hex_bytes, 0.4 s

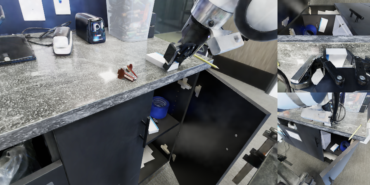R 132 215 496, -26 91 31, -77 0 -64, 54. Camera 612, 5 56 83, 100 -9 0

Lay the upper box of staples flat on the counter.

8017FC7FD800800800D45
